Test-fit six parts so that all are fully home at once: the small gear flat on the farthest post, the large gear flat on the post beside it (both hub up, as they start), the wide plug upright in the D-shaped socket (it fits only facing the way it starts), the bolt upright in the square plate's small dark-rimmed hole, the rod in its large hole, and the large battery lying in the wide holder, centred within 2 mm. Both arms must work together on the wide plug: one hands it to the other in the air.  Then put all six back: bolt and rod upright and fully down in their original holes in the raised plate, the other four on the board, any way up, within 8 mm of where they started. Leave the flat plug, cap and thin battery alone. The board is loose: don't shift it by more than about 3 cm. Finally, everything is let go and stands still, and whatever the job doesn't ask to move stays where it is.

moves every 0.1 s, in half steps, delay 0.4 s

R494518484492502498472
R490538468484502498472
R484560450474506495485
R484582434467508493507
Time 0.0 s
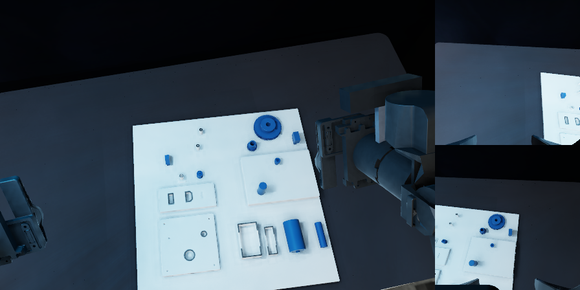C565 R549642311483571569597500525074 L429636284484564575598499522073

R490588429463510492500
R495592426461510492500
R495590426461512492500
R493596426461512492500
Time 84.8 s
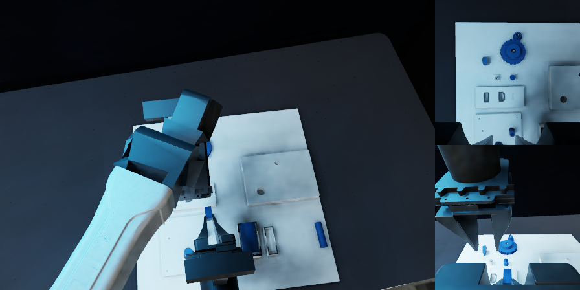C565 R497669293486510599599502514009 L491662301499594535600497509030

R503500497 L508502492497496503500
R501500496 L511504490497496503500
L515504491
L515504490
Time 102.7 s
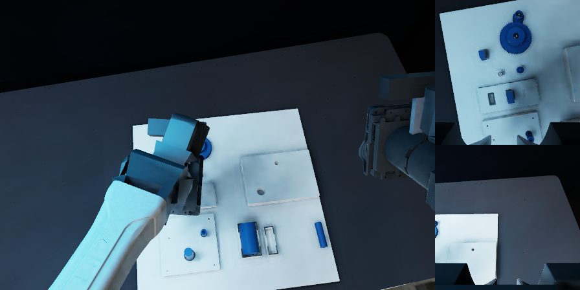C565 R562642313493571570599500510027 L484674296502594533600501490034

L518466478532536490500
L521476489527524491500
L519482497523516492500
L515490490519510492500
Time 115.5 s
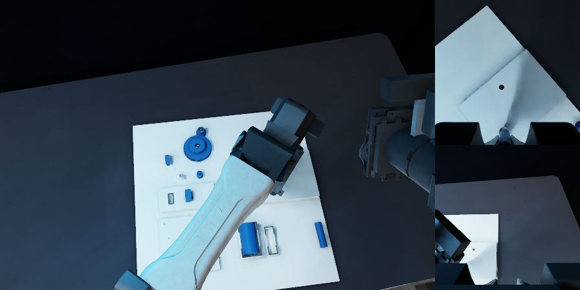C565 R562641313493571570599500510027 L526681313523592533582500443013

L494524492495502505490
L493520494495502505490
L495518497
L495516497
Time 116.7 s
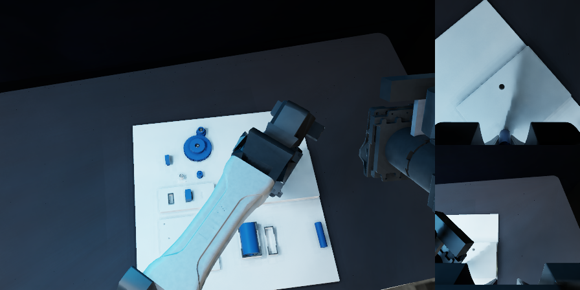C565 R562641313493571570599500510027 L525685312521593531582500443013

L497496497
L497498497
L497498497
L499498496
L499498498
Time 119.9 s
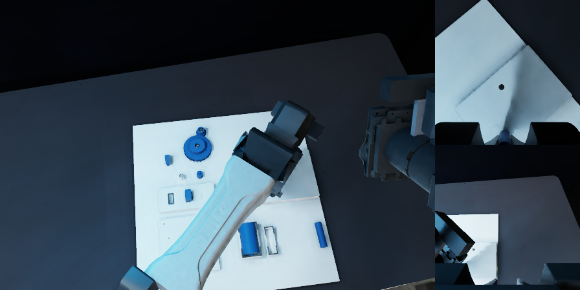C565 R562641313493571570599500510027 L525685312521593530582500443013

L503500505
L503500505
L503500505
L503500505
L503500505
L503500505
L503500505
L503500505
L503500505
L503500505
L503500503
L503500505
L503498505
L503498505
L502498501505500497490
L499500498507500496490
L498500499510500492490
L498498499510500492490
L499498498512500493490
L499496496513500491490
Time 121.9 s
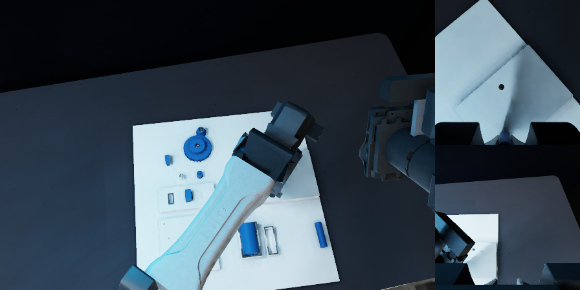C565 R562641313493571570599500510027 L525686312522592532582500443013

L497496497512500493490
L497494497510500492490
L499492498507500496490
L499494498
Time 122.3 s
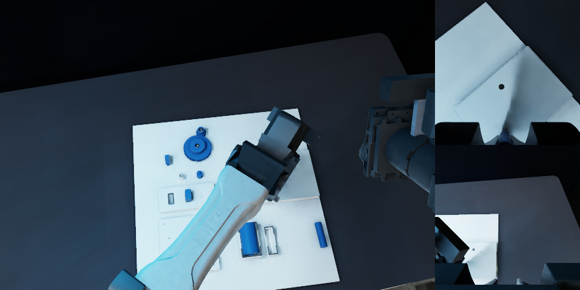C565 R562641313493571570599500510027 L525687312526589537582500443013

L499494498502500499520
L497494497501500498520
L497494497501500498518
L491492487
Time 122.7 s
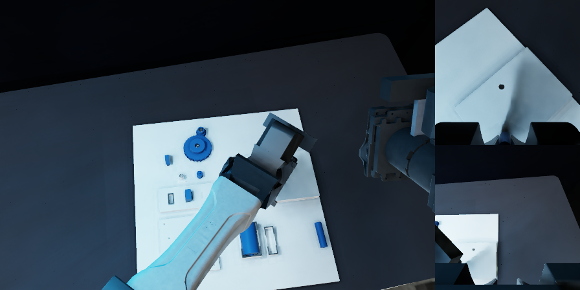C565 R562641313493571570599500510027 L525687312528587541582500443013

L488494482493500504500
L489494480493500504500
L488494482495500505500
L491492487
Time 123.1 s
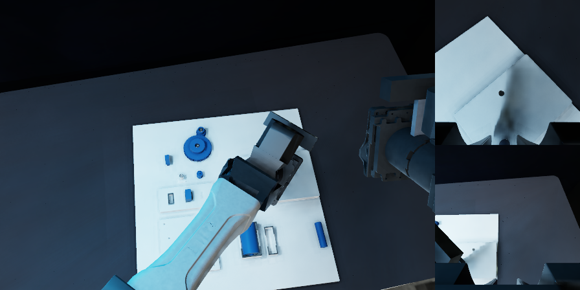C565 R562641313493571570599500510027 L526687314531584544582500443033

L494478492
L497464497
L501448502
L504434507
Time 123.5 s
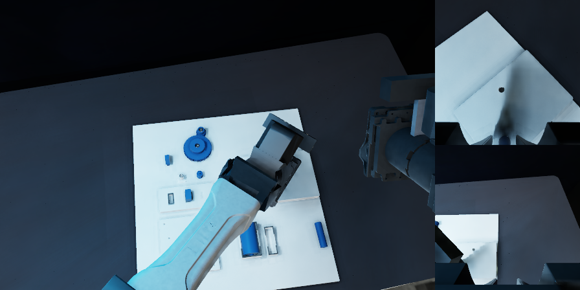C565 R562641313493571570599500510027 L525688312529586542582500442031

L508422510505500497500
L505420505
L494412500
L483408493
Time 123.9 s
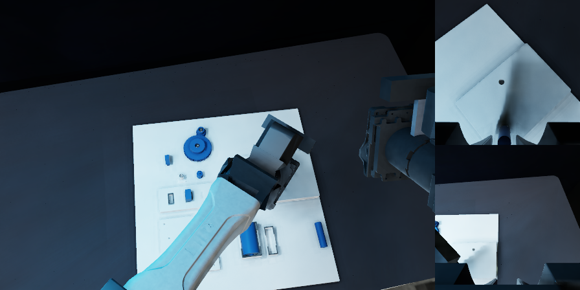C565 R562641313493571570599500510027 L524684310528587540582500442031

L484424492
L468426489502494499500
L450430487504488499500
L440434486504484499500
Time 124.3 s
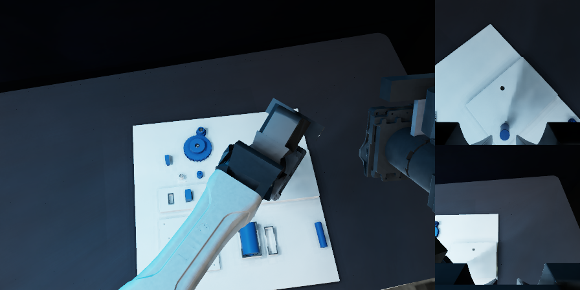C565 R562641313493571570599500510027 L525672311529586541582501442031

L431438486507480498500
L427448487509476498500
L427460485507474498500
R485508494499494498500 L428462491511474497500
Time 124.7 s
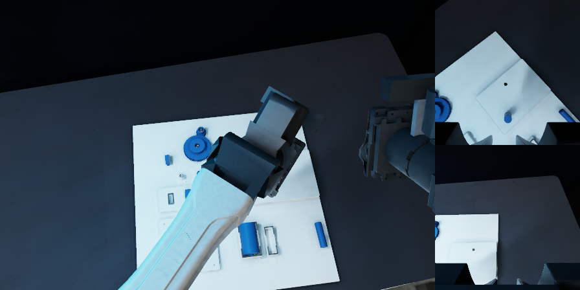C565 R562642313493571570599500510027 L519660309528585544583501444031

R468514487497488497500 L428462498514472495500
R459520483495484497500 L430462500514474495500
R446528478493478496500 L429462502516472494500
R441532474493476494500 L427464502516472494500
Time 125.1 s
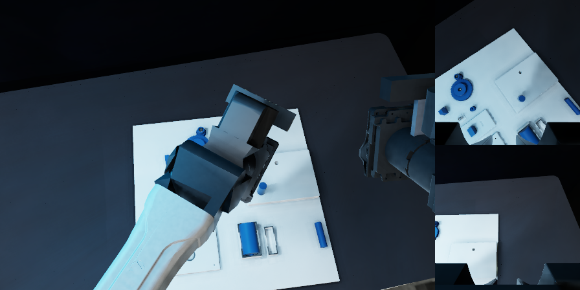C565 R562642313493571570599500510027 L507652304524585548588502452031

R437534471493474494500 L428468498516474496500
R435536471493472494500 L428470500516474496500
R433534472494472492500 L427472502516474494500
R430534475494472492500 L426476499516474494500
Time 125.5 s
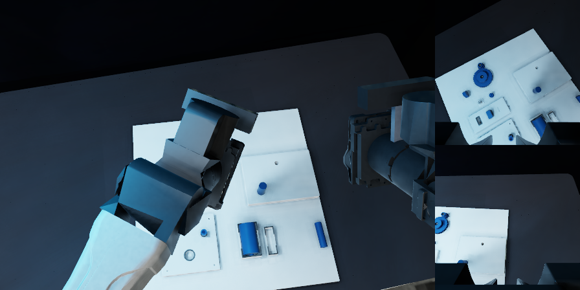C565 R553645310486574566598500521027 L494647300518582554593504463031

R428538475494470492500 L424476499516472496500
R430544475492470492500 L424476499516474496500
R432544476492472492500 L425478501516474496500
R429544477492470492500 L422480498516474496500
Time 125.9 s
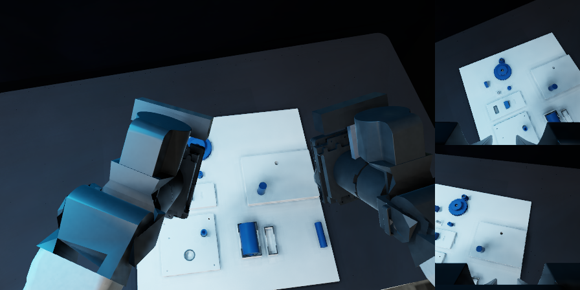C565 R541651304477577559593499537027 L481642297512579560597505474031

R429542477493470494500 L422482498516474496500
R430542475493470494500 L422484498516476496500
R428544475493470494500 L422484498516476496500
R426544474493468494500 L422484498515478498500
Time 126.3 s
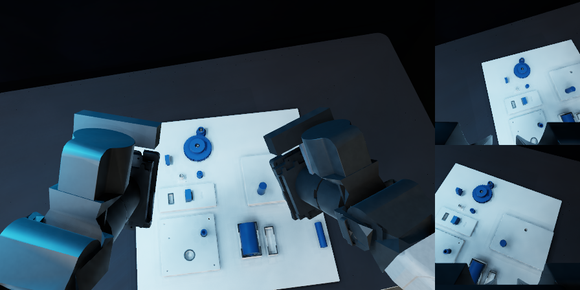C565 R530657300472581551586498550027 L469639293506576565599505485031

R426544476493468496500 L424486497513480497500
R423542478494472498500 L422488496513480497500
R421540479496476499500 L420490496513480497500
R422532484498478501500 L426492497513484497500
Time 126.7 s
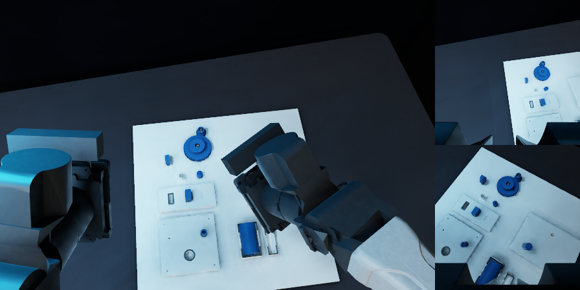C565 R519664295468585542577498563027 L455637290497572569600504499031

R423532488501486504500 L426492497515484498500
R427526495502494507500 L430492498515486498500
R435516502506500510500 L443494504513490499500
R448520509506502510500 L470494513510496501500
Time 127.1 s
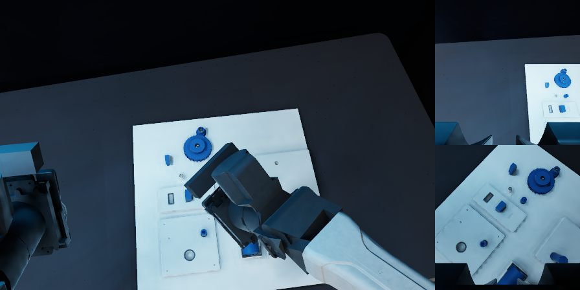C565 R509673290466588532567499574027 L441635286488569571599504514031

R459520516506504508500 L491496520508502500500
R471520517505506505500 L501498521506504500500
R478522513503504503500 L501498519
R481520509 L502498517
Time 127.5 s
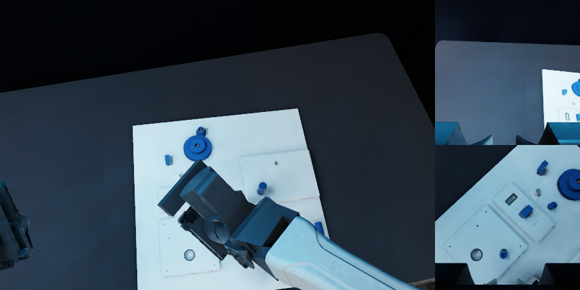C565 R499680286464589528562500579027 L429634282480566573597502524031

R486514507 L500498516
R488516505 L500500515
R491518504 L499502510
R493522502 L500504508
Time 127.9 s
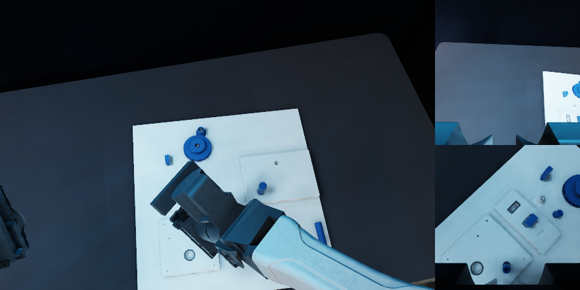C565 R496683288463588530562500578027 L429634283481565574597502523031

R496524501 L499506504
R496526499 L499506502
R496520499 L500504500
R496514499
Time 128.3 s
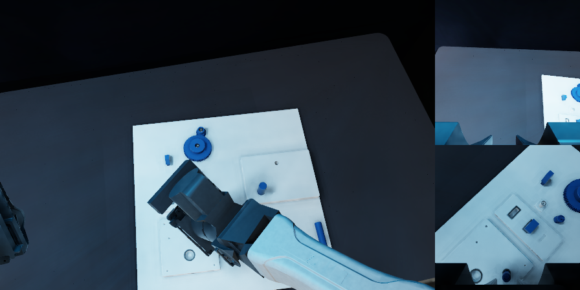C565 R494685290462587531562500578027 L429633284482563576597501523031

R496510499
R498508499
R499508498
R499508498
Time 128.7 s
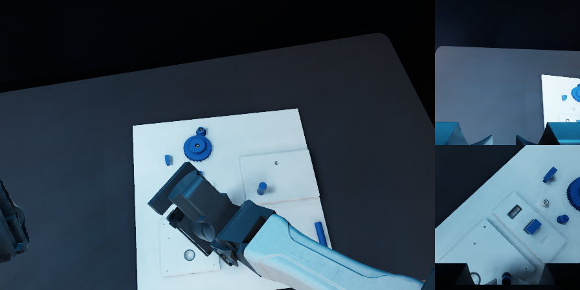C565 R494687290462587531562500578027 L429634285482563575597501523031

R501508496
R501506498
hold
hold
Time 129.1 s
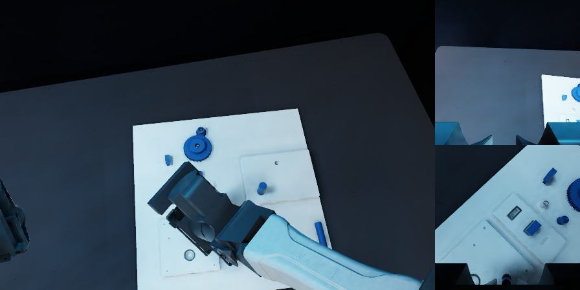C565 R494688290462587531563500578027 L429634285482563575597501523031

hold
hold
R500498500500500500474
R500498500500500500474
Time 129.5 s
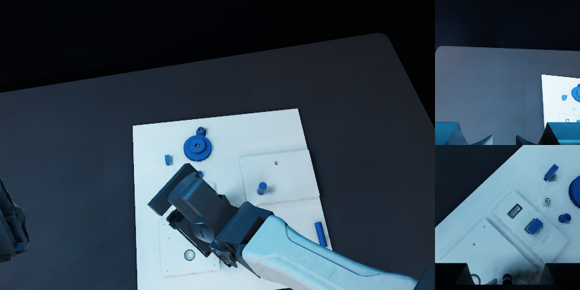C565 R494689290463587531563500577027 L429634285482563575597501523031

R500498500500500500487
R500498500500500500491
R500498500500500500491
R500498500500500500491
R500496500
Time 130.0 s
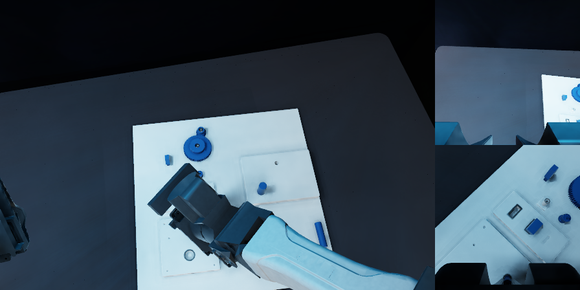C565 R494689290463587531563500577009 L429634285482563575597501523031

R500492500
R500488500
R500484500
R500480500
R500476500
R500470500
R500466500
R501458498
R501450498
R502420499500504500491
R502392499500508500491
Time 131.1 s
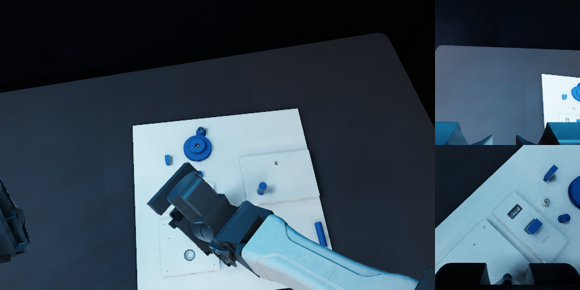C565 R494688290463588531563500577009 L429634285482564575597501523031

R529384524498518499491
R558390548496528499491
R582424559491530496491
R594454560488532491491
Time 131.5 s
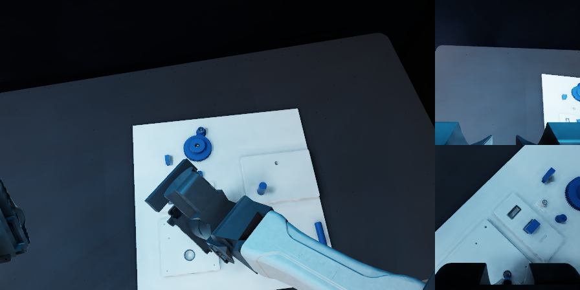C565 R494682290465589530564500577009 L429634285482564575597501523031

R587472548488526491491
R554486522489514493491
R549494527489512493491
R554498537489514493491
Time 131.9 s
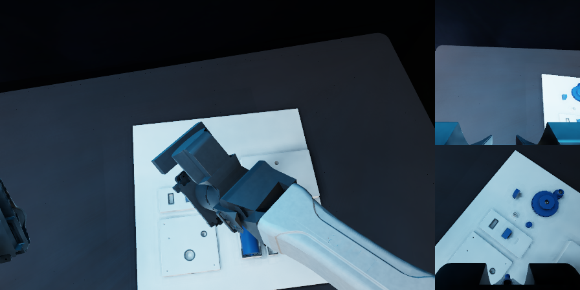C565 R499669299468588535574500568009 L429634285482564575597501523031

R563496552489518495491
R553494541493514496491
R549496540493512496491
R549498540493512496491
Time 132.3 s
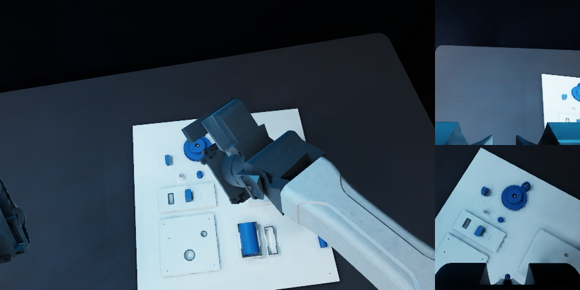C565 R510667307476591534581500558009 L429634285482564575597501523031

R557500552491514496491
R549500542493512496491
R551506540493512496491
R550514538493512496491
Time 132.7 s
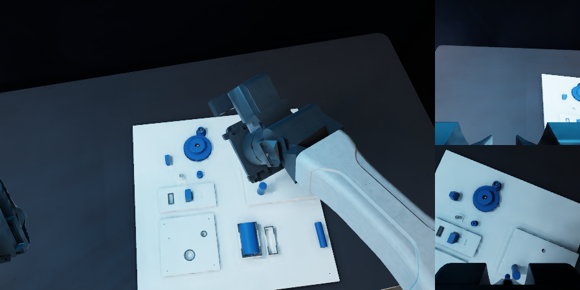C565 R518667314481592534587500549009 L429634285482564575597501523031

R552518545493514496491
R544532538495510497491
R531536523496504499491
R513536512
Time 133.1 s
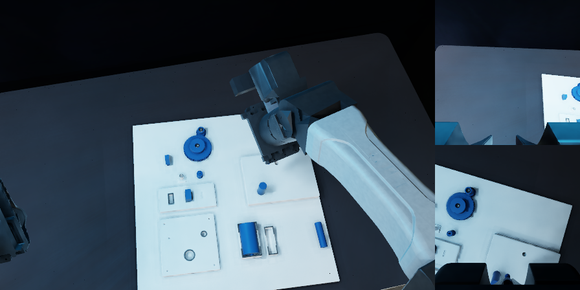C565 R526669323486593533592500539009 L429634285482564575597501523031

R506534510
R504528509
R502526509
R500524508
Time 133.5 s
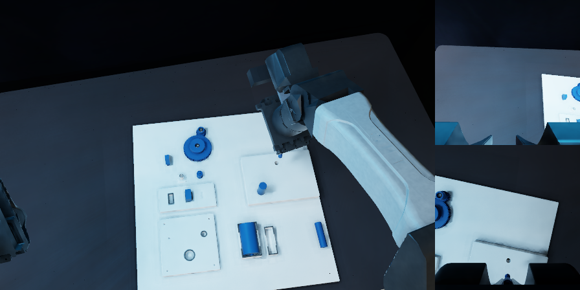C565 R532674327490595531594500533009 L429634285482564575597501523031

R500524506
R501526504
R501526504
R501526504
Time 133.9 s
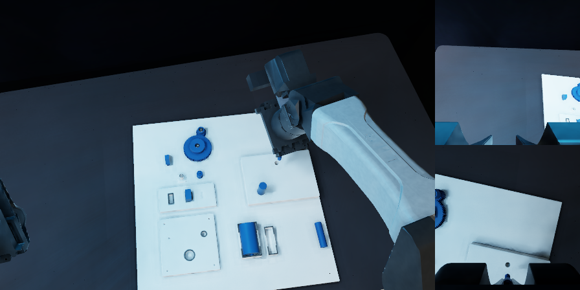C565 R532678327490595531594500533009 L429634285482564575597501523031

R501520504
R501514502
R501508504
R501508502
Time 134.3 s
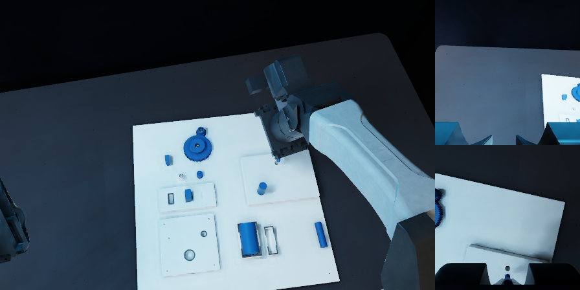C565 R532681328489594531594500533009 L429634285482564575597501523031

R501508502
R502506501
R502506501
R502506499
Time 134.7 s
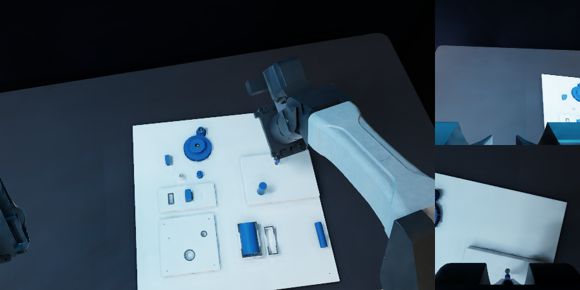C565 R532682328489594531594500533009 L429634285482564575597501523031

R502504501
hold
hold
hold
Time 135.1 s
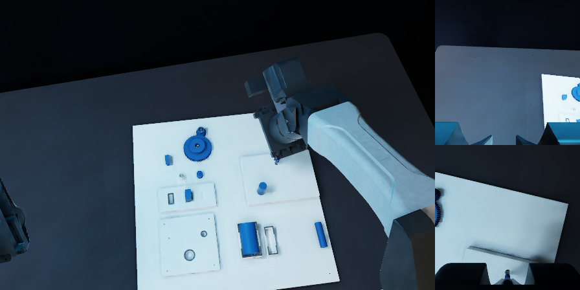C565 R532682328489594531594500535009 L429634285482564575597501523031

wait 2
R500502500
R501506498498502499491
R501510498
R501514498496502499491
R501516496
R501516496496500499491
R501510498
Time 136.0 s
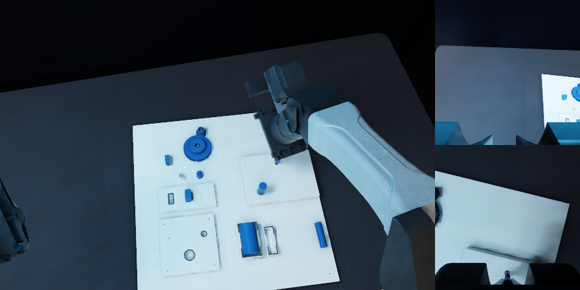C565 R532683328488595531594500535009 L429634285482564575597501523031

R501506498
R501506498
R501506498
R501506498
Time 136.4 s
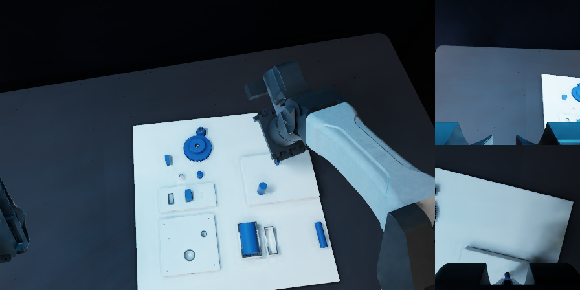C565 R532685328489595529593500535009 L429634285482564575597501523031

R501506498
R501506498
R501506498
R501506498
R501506498
R501504498
R501504498
R501504498
R501504498
R499504502
R499504504
R498504508502502501491
R497504510
R498502508
R497492510506502502491
R497494510
R497496510
R498496508504502501491
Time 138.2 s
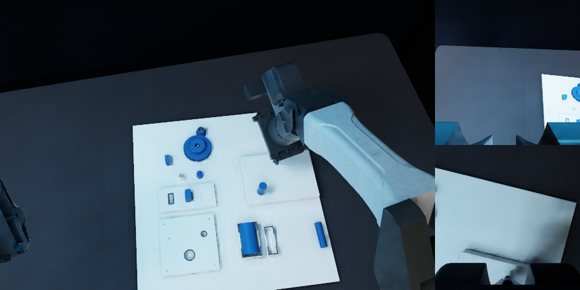C565 R532687328489595529593500536009 L429634285482564575597501523031

R498498506
R498498506
R498498506
R498498506
R498498506
R498498506
R498498506
R498498506
R498498506
R499498502506500502491
R501498498508500502491
R501500498513500505491
R501500498517500507491
R501500498517500507491
R501500498517500507491
R501496498517500507491
R500490500517500507491
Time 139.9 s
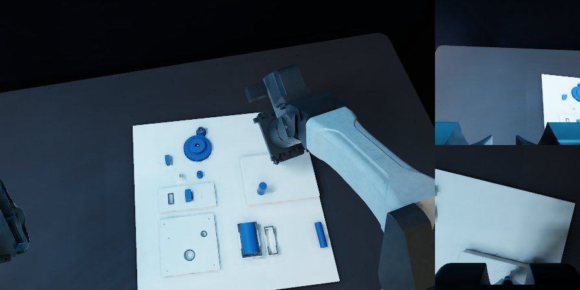C565 R532687328487593534593500536009 L429634285482564575597501523031

R500490500514500504491
R500492500510500503491
R500492500506500502519
R500492500504500501519
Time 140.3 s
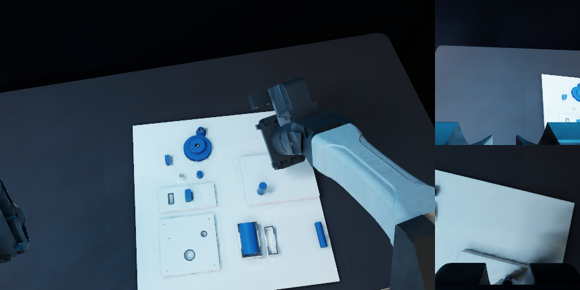C565 R532689327484590541593500536010 L429634285482564575597501523031

R500492500504500501518
R499486502
R499486502
R499488502
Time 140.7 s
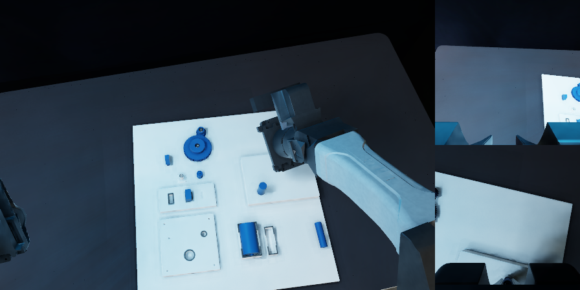C565 R533689327484589543593500536020 L429634285482564575597501523031

R499474502
R498462501
R498442501
R499424502
R492402490502506501500
R485386478502510501500
R478400449498516501500
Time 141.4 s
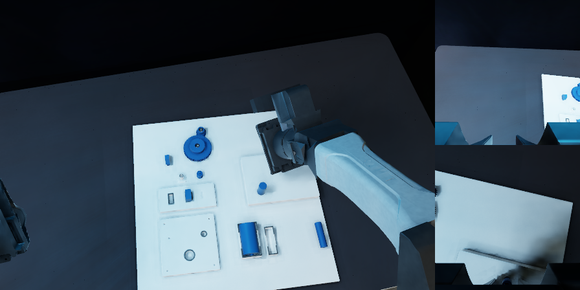C565 R533689327484589542593500535029 L429634285482564575597501523031

R473422423494518500500
R475448415490518497500
R479468408488520497518
R484482403486522496518
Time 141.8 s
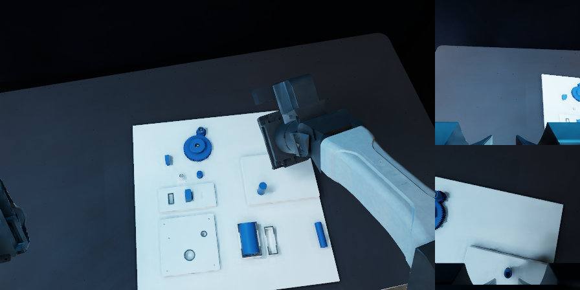C565 R531678325485589543595500533029 L429634285482564575597501523031

R489486408487522495509
R485484409489522495500
R482484411492522498500
R483488415492522498500
